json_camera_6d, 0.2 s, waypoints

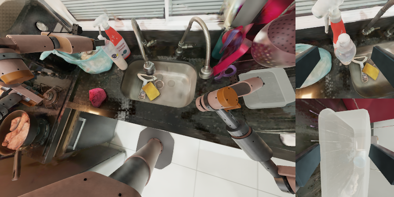R 439 -62 454, 88 -27 39, 32 -27 -91, 69. L -238 -258 466, 41 -47 78, 90 33 -28, 78. Camera 752, -20 -25 -95
{"right": {"position": [0.439, -0.062, 0.454], "rotation": [-0.349, -0.925, 0.151, 0.316, -0.268, -0.910], "gripper": 0.069}, "left": {"position": [-0.238, -0.258, 0.466], "rotation": [0.125, -0.821, -0.557, 0.903, 0.327, -0.280], "gripper": 0.078}}

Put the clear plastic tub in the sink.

{"right": {"position": [0.437, -0.061, 0.454], "rotation": [-0.350, -0.925, 0.150, 0.315, -0.267, -0.911], "gripper": 0.048}, "left": {"position": [-0.239, -0.259, 0.464], "rotation": [0.122, -0.818, -0.563, 0.903, 0.326, -0.279], "gripper": 0.078}}
